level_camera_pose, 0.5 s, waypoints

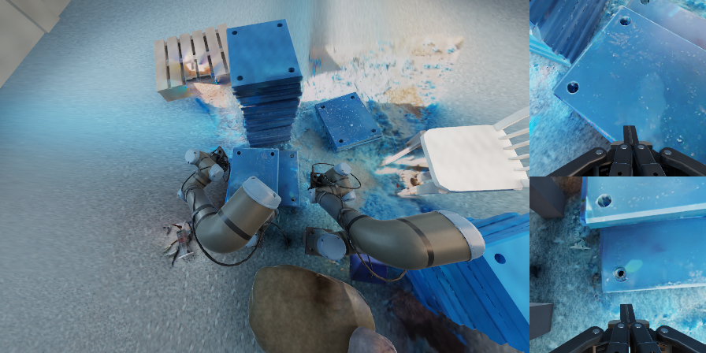R 249 1025 224, -37 92 -12, 8 16 98, 1. L -302 921 379, 29 93 24, 54 5 -84, 0. Camera 1317, -6 95 30, 100 6 0
R562756306463592488508516598001 L425730345529593524554505416000

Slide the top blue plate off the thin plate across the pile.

R590733315463593503508500600000 L408769352532594507514502401000
